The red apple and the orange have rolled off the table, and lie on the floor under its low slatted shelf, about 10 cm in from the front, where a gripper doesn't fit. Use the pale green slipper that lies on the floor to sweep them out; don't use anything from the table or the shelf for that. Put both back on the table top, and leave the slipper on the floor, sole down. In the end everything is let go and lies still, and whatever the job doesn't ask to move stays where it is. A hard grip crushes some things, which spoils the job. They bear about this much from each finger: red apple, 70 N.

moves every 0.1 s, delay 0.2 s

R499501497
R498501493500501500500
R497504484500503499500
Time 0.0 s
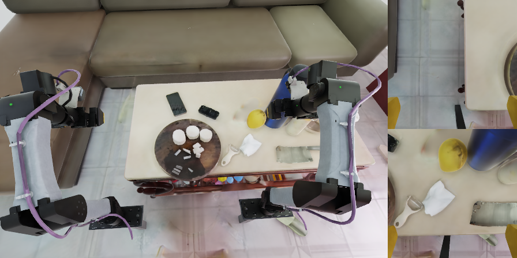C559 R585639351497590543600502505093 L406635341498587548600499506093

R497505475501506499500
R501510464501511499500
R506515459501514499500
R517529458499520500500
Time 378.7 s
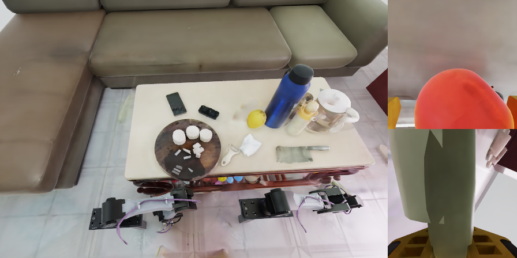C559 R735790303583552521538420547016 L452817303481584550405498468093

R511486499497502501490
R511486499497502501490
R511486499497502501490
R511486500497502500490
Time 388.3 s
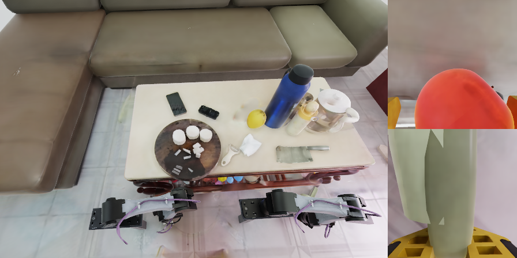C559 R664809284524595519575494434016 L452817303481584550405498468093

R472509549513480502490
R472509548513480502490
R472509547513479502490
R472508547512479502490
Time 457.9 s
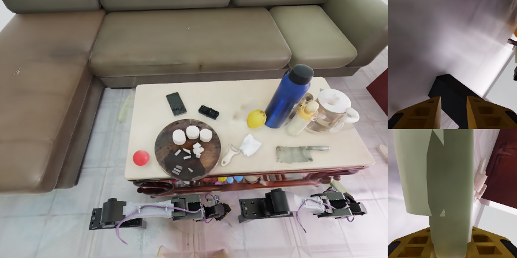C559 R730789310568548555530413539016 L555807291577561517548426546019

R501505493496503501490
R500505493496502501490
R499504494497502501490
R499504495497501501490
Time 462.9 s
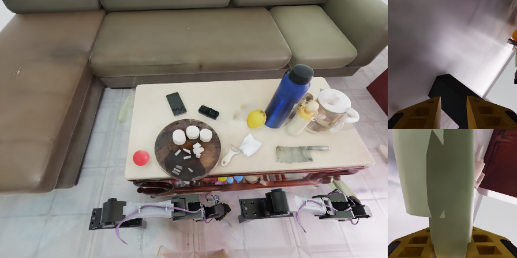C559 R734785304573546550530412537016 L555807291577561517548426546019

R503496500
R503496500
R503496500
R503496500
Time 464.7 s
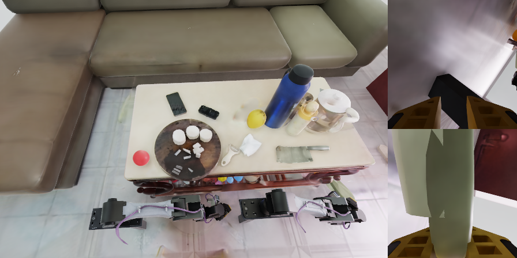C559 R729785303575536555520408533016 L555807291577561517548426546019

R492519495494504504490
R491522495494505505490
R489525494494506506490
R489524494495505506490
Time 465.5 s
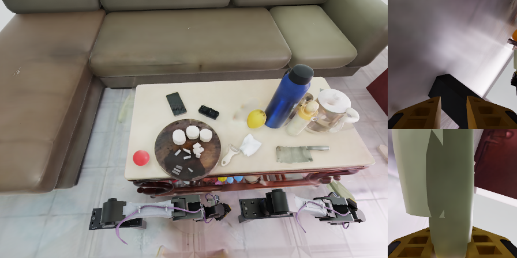C559 R730786301577537552519409537016 L555807291577561517548426546019

R491518498497502505490
R491517498497502505490
R491516499497502504490
R492514499497501504490
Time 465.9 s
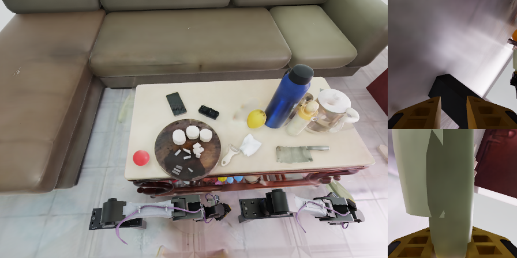C559 R729787301577538551521409537016 L555807291577561517548426546019

R493512500497500503490
R494511501497500503490
R494511500497499503490
R494510500497499502490
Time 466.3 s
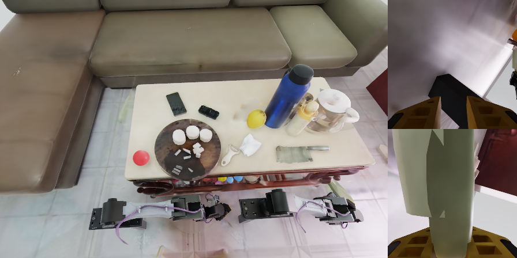C559 R728788300577539550523410536016 L555807291577561517548426546019

R494510500497499502490
R494510500497499502490
R495509500497499502490
R495508500498499502490
R496508500
R496507500
R496507500
R496506501
R496506501
R497505501
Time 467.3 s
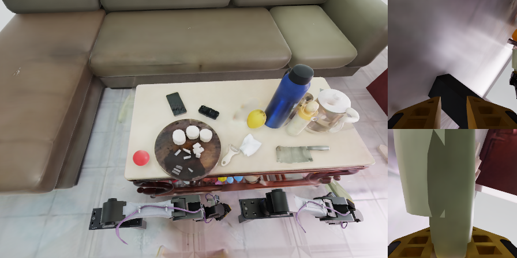C559 R728789300577540549524410536016 L555807291577561517548426546019

R497505501
R497505501
R497504501
R497504501
R498504501
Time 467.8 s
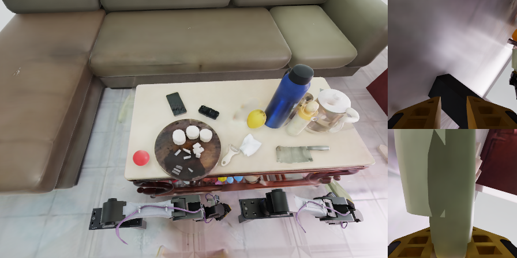C559 R728789300577541549524410536016 L555807291577561517548426546019

R498503501497499499490
R498503500497499499490
R498503501497499499490
R498502500497499498490
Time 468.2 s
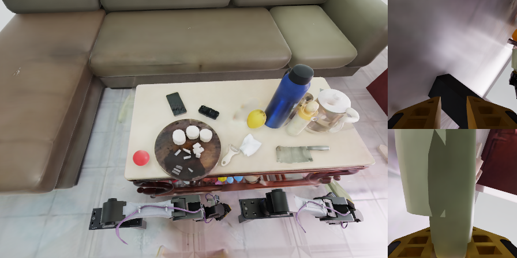C559 R728789300577541549525410536016 L555807291577561517548426546019

R498502500497499498490
R498502500497499498490
R498502500497499498490
R498502499497499498490
R498502499497499498490
R498502499498499498490
R498502499498499498490
R500500498497499498490
R502499497497500497490
R505497496495502496490
R509495494494504495490
R510494493494505495490
R511494491494505495490
R512491490494504494490
R512489490495503494490
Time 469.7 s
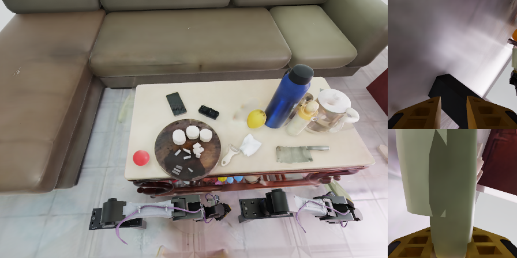C559 R728790301577542549526411537016 L555807291577561517548426546019

R514482491497501492490
R516475492498498490490
R518472493500498489490
R519469494502498489490
R517471495504499491490
R516473494505501493490
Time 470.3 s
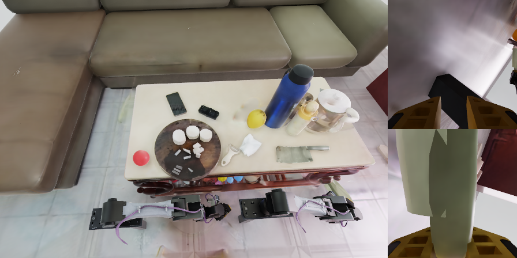C559 R728789302577541549524411538016 L555807291577561517548426546019

R516474494505501493490
R516473494505501493490
R516473494505501493490
R516474493505501493490
R515475494506501494490
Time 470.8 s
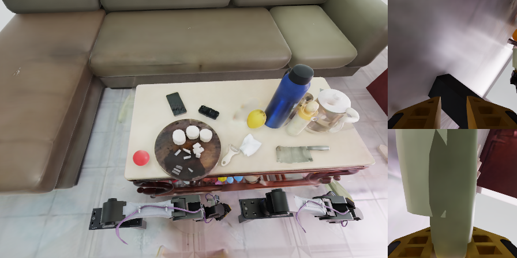C559 R729789302577541549523411538016 L555807291577561517548426546019

R514477494506502495490
R511480495507503497490
R510481496508503498490
R510482497508503498490
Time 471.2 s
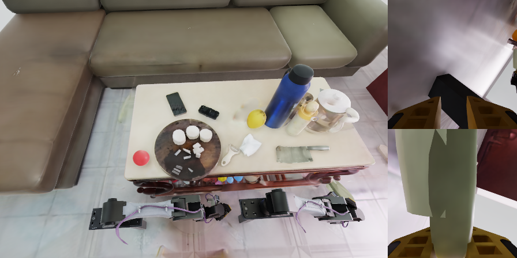C559 R730787302577539550519410540016 L555807291577561517548426546019

R510482498507503498490
R510483500507503498490
R508485502506502498490
R507486504505501498490
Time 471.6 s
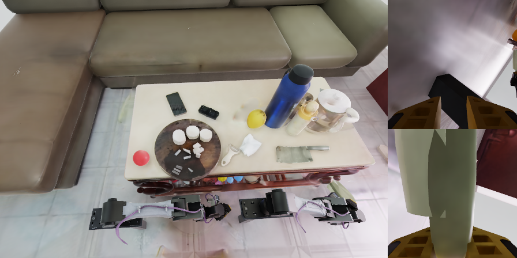C559 R730786300578538550519410539016 L555807291577561517548426546019

R507488504504501498490
R506490504
R505492504
R503495502
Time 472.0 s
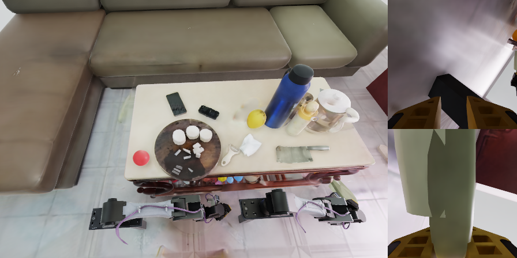C559 R731785300579535549519408534016 L555807291577561517548426546019

R502497501
R502497501
R502497500
R502497501
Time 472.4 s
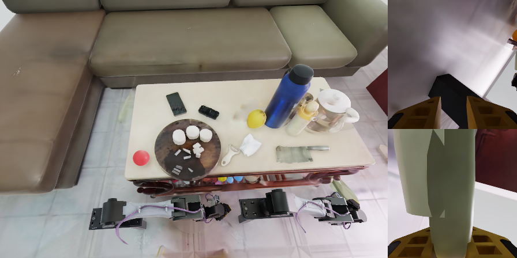C559 R732784300580534549519408533016 L555807291577561517548426546019

R501498501
R501498501
R501498500
R501498500
R501498500
R501498500
R501498501
R501498500
R501498497
R500499493
R498500482499502502490
R496503474499504504490
R495505464499506508490
R496505457499508510490
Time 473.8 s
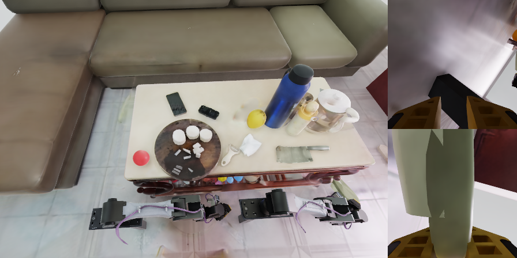C559 R733783300580534549519408533016 L555807291577561517548426546019

R495509461499509514490
R494516469499509518490
R491524479500508521490
R487531484500508523490
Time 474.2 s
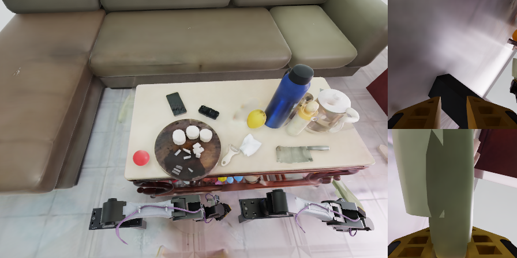C559 R733781288581540542528410532016 L555807291577561517548426546019

R484535492499508524490
R484533498498508524490
R486525505498506519490
R489517511498504515490
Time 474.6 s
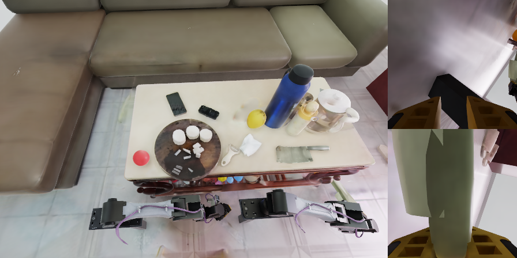C559 R733785284577553535543415532016 L555807291577561517548426546019

R490513518500502511490
R489514519501502509490
R487516516502502509490
R486516512502502508490
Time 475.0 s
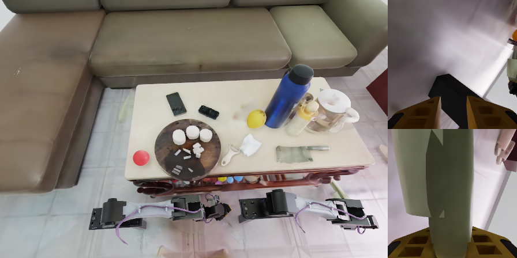C559 R732787285574559531550420534016 L555807291577561517548426546019

R488514506502502507490
R491511503501502506490
R494508501501502505490
R494508501502501505490
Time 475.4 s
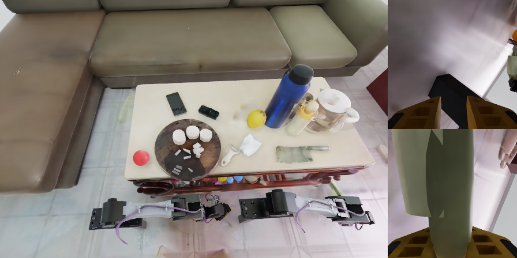C559 R730789289572562531552422534016 L555807291577561517548426546019

R494507502502501505490
R494507503502501505490
R494507502502501505490
R494507502501500504490
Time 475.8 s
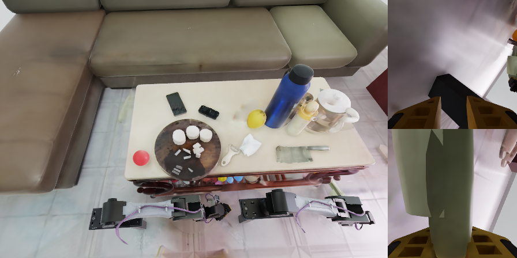C559 R730789289573562530553422533016 L555807291577561517548426546019

R495505502501500503490
R496504501
R497503501
R497503502
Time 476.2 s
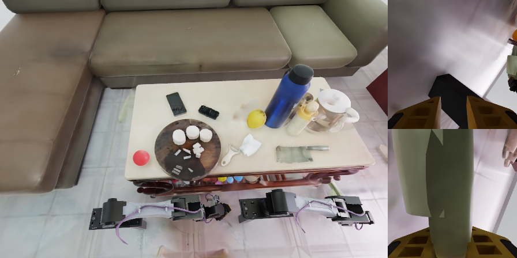C559 R730790289571563530555423532016 L555807291577561517548426546019

R497503502
R498502501
R498502501
R498502501
R498502501
R498502501
R499501501
R499501501
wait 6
R499502502
R499504503499499500490
R499505506
R499506509498498500490
R499506510
R498506510
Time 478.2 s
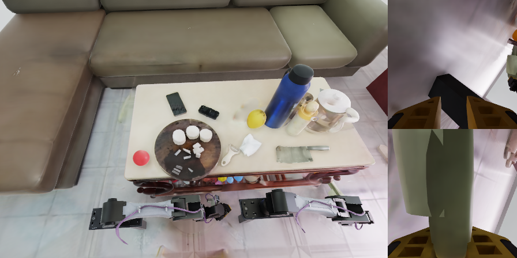C559 R729790290571564530556423531016 L555807291577561517548426546019

R498506506
R498506502
R498506499
R498506498
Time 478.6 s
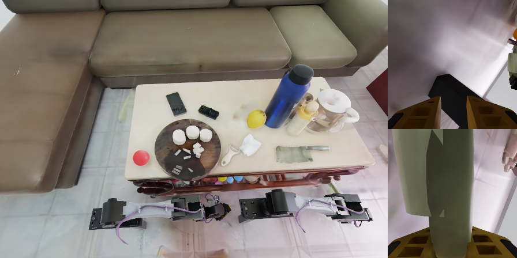C559 R729790293570564532555423533016 L555807291577561517548426546019

R498506498
R498506498
R499506498
R499505498
R499505498
R497506497
R497506497
